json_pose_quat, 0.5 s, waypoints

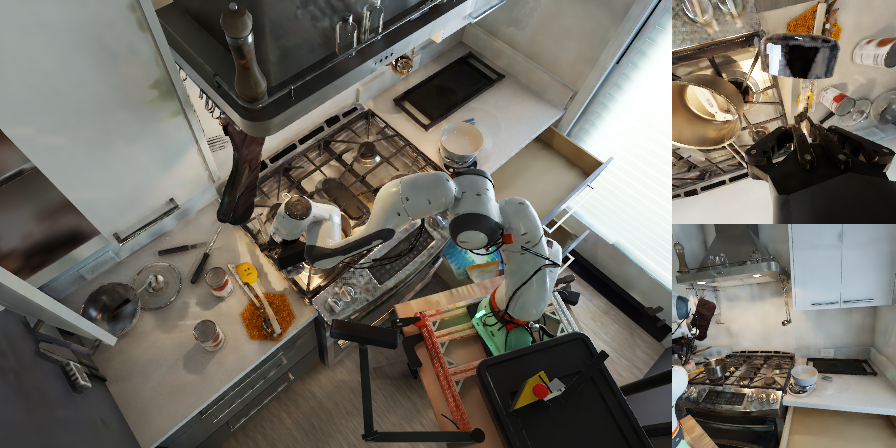R 343 679 225, 19 26 -95, -25 95 21, 15. Camera -319 645 1517, 48 -12 -87, -25 -97 0
{"arm": {"position": [0.343, 0.679, 0.225], "rotation": [0.109, -0.112, 0.981, 0.118], "gripper": 0.015}}

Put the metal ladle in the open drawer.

{"arm": {"position": [0.328, 0.648, 0.237], "rotation": [0.092, -0.116, 0.984, 0.100], "gripper": 0.000}}
